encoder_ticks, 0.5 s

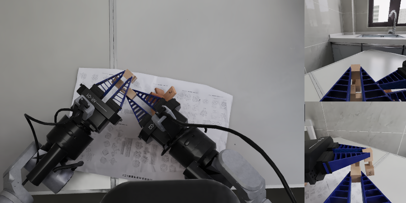R joints -1 -23 38 -98 44 -8 -35, 365 33 121, 69 71 -10, 72 -70 0, 19. L joints -7 33 -38 -86 9 -31 76, 404 45 152, 72 -69 11, -69 -72 0, 19. Camera 143 -8 1129, 20 -1 -98, -3 -100 0
2039,1787,2481,928,2548,1954,1646,19,1968,2421,1614,1068,2155,1700,2909,19

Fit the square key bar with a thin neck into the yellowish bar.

2043,1794,2475,933,2551,1945,1638,0,1993,2416,1614,1041,2151,1708,2925,0
